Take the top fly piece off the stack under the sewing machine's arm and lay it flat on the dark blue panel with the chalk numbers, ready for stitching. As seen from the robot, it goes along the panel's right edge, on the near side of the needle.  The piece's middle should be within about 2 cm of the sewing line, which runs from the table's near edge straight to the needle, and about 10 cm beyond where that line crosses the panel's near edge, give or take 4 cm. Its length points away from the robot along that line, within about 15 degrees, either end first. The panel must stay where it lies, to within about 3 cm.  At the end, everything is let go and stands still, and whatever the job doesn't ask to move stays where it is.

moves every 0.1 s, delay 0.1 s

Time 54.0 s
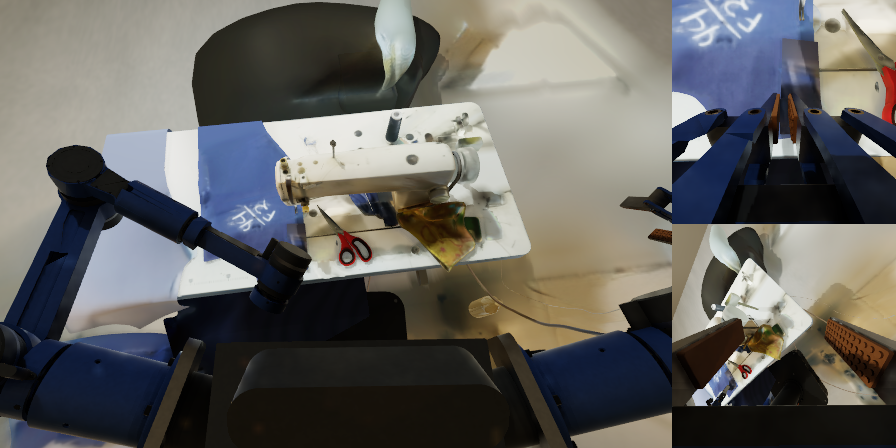C568 R631636309490585553574541447076 L467712314495587548599500511008

L499501502
L499501503501500500493
L500501503
L500501502
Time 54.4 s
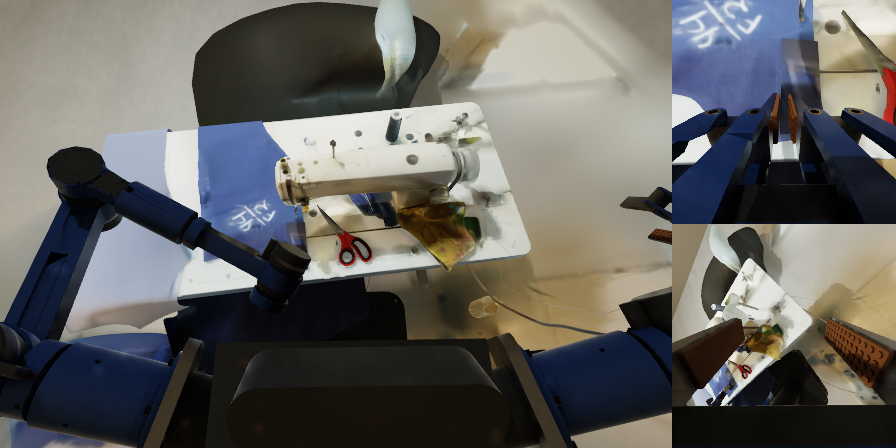C568 R631636309490585553574541447076 L466713315495587549599500511008

L500501502501500501493
L500502502
L500502501
L500501502
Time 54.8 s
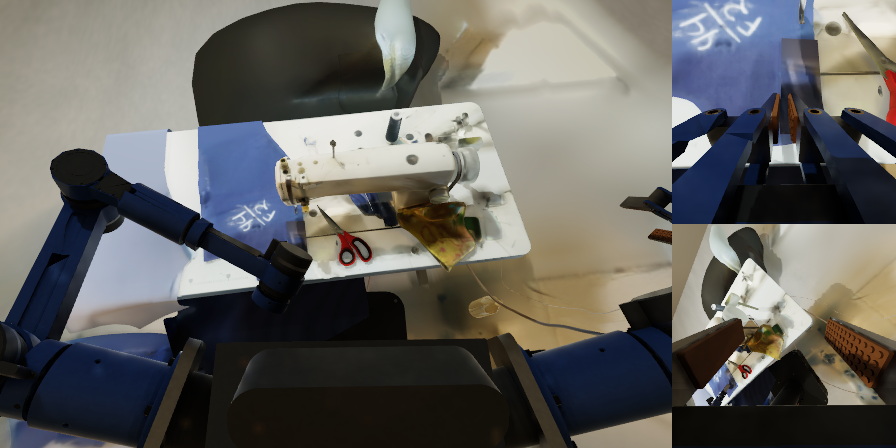C568 R631636309490585553574541447076 L466713316494587550599500511008

L500501502501500500493
L500501502
L500501501
L499501502501500500493
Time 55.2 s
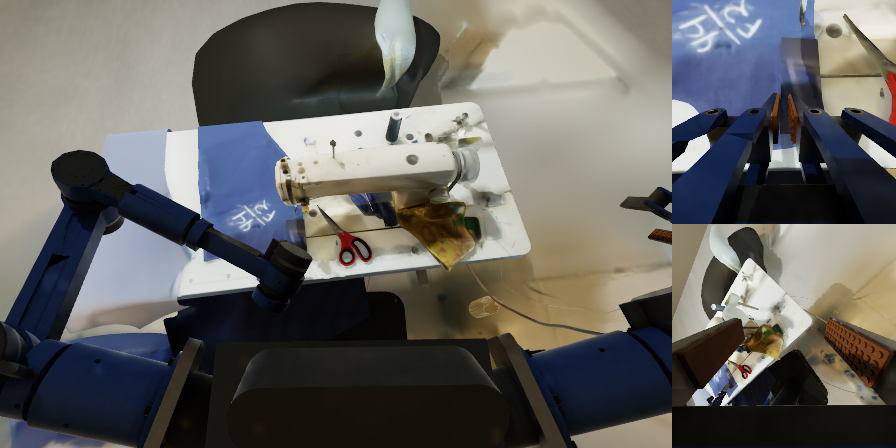C568 R631636309490585553574541447076 L466714317494586551599500511008

L499501502
hold
hold
hold
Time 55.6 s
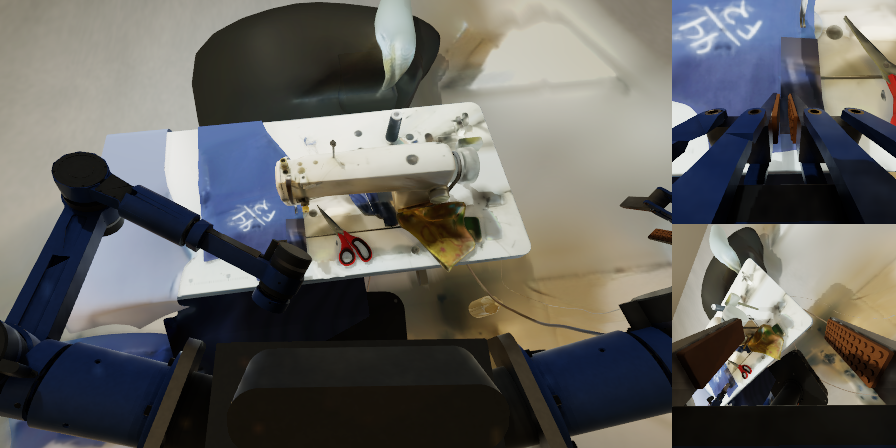C568 R631636309490585553574541447076 L466714317494586551599500511008

hold
L501500500500500500516
L500500500500500500516
L500500500500500500513
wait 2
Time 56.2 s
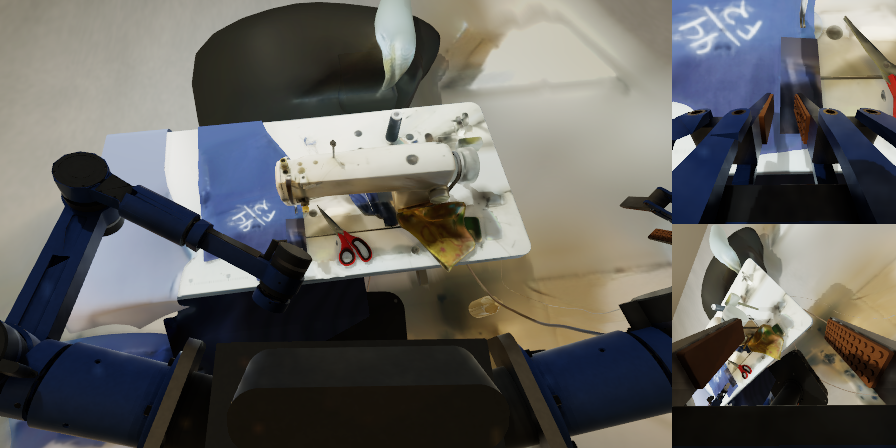C568 R631636309490585553574541447076 L466714317494586551599500511022

hold
hold
L500494500500500500540
L500488500500500500540
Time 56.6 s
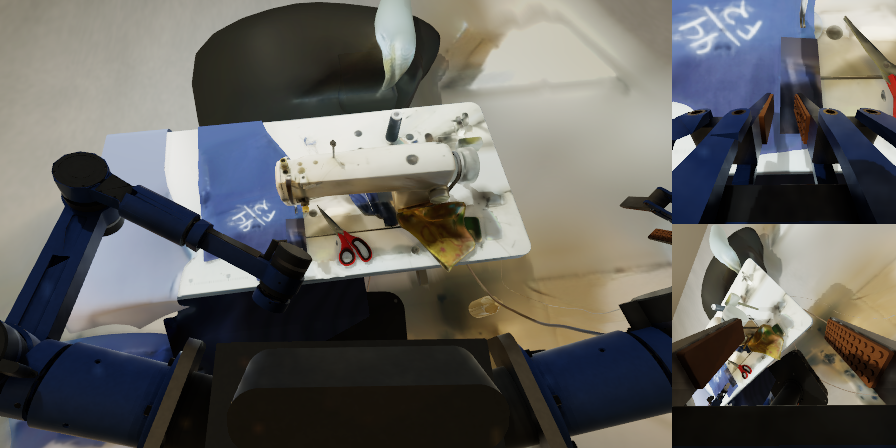C568 R631636309490585553574541447076 L466713317494586551599500511033

L500486500501500500540
L500485499501500500523
L501486499500500500511
L501486500
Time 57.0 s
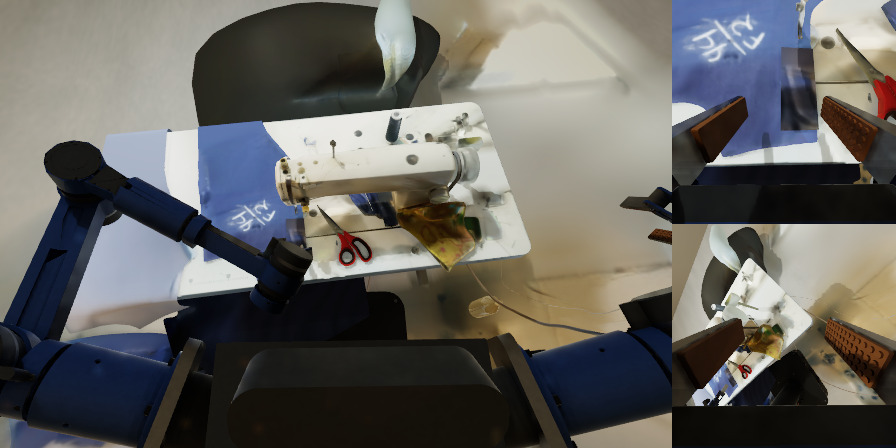C568 R631636309490585553574541447076 L466707317493585551599501511074

L501486499
L501486497
L501487496
L501486496
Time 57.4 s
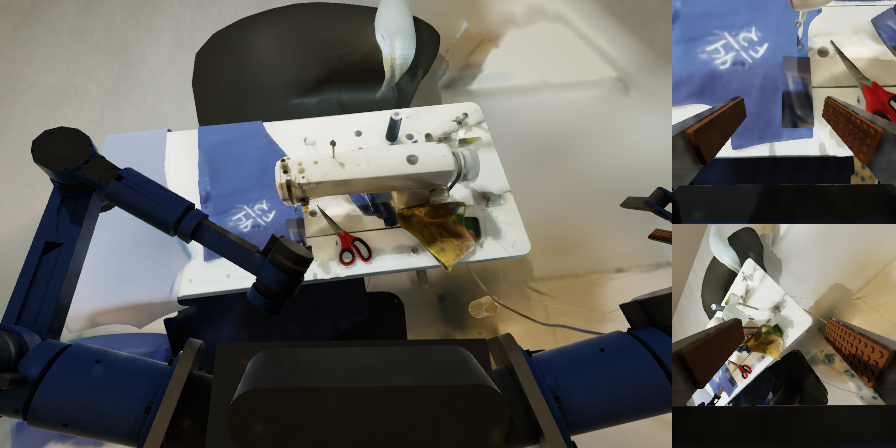C568 R631636309490585553574541447076 L466701315493585552599501512074

L501486496
L501486496
L500491498
L500497500
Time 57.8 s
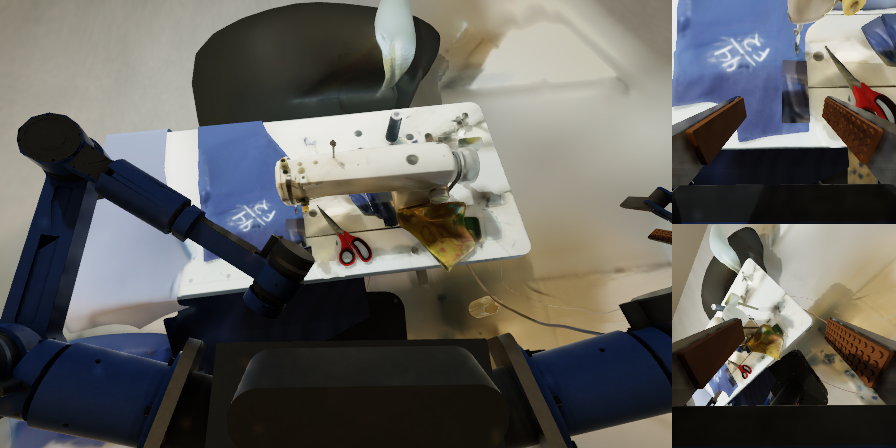C568 R631636309490585553574541447076 L467696314494585552599501511074

hold
hold
hold
hold
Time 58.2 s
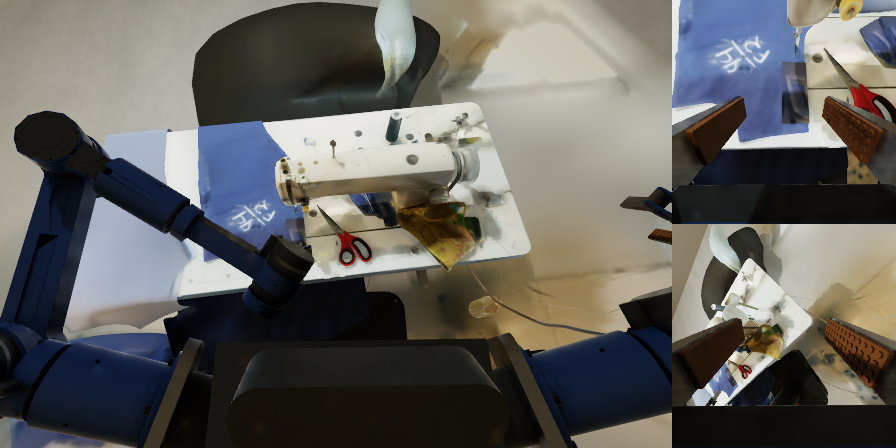C568 R631636309490585553574541447076 L466696314494585552599501511074

hold
hold
hold
hold
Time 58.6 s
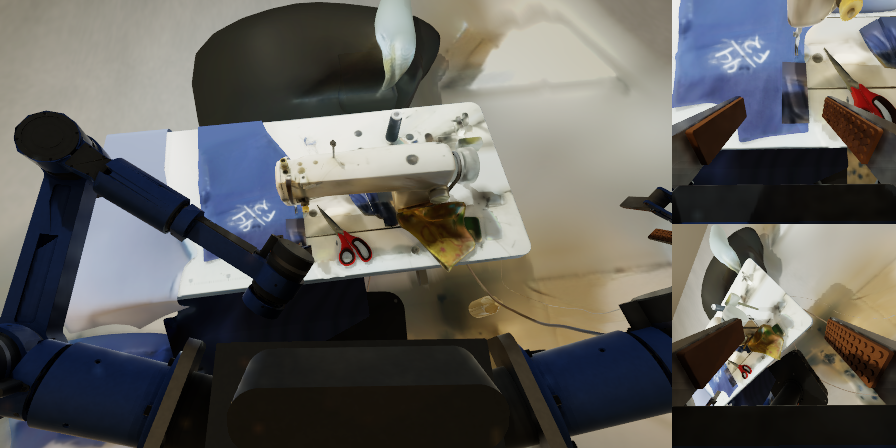C568 R631636309490585553574541447076 L466696314494585552599501511074

hold
hold
hold
hold
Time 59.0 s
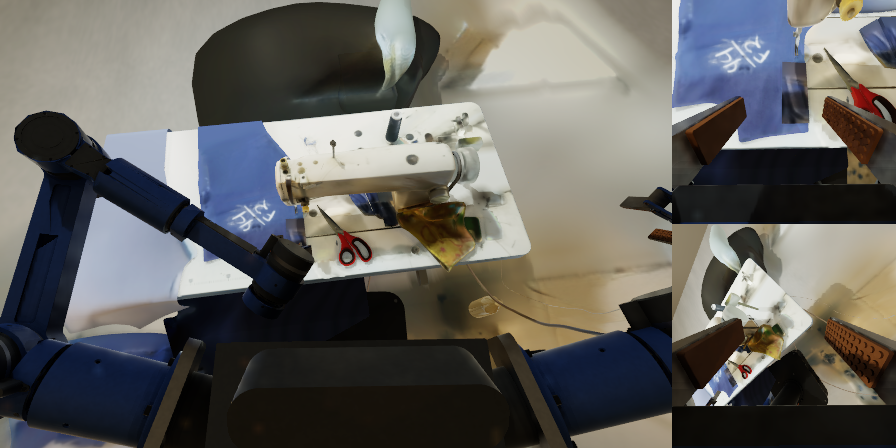C568 R631636309490585553574541447076 L466696314494585552599501511074

done
